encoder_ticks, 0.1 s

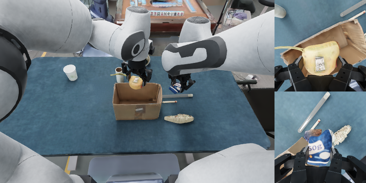R joints 19 -18 -15 -151 -7 134 13, 407 -224 201, 1 -2 -100, -75 -66 0, 40. L joints -26 -2 -7 -131 0 129 -52, 424 -28 221, -1 0 -100, -45 -89 0, 68. Camera -85 -18 779, 62 -2 -78, -1 -100 2
2262,1848,1877,328,1963,3575,2199,40,1748,2027,1969,555,2046,3515,1460,68

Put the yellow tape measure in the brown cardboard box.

2238,1860,1866,320,1960,3595,2241,0,1731,2026,1947,536,2046,3542,1364,28
